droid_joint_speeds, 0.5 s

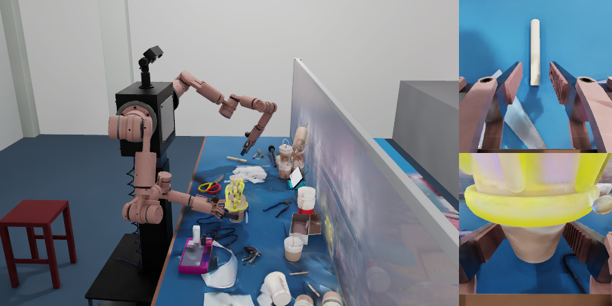R joints -94 77 29 -111 -72 77 87, 388 -266 52, 98 -1 -22, -1 -100 0, 65. L joints -137 -68 136 -69 -62 116 158, 367 446 64, -46 20 -87, 40 92 0, 36. Camera 510 -1775 870, -10 93 -34, 99 10 0

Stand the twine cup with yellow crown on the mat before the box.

[0.00, 0.00, 0.00, 0.10, -0.03, -0.03, 0.10, 0.23, 0.00, 0.00, 0.00, 0.00, 0.00, 0.00, 0.00, 0.53]
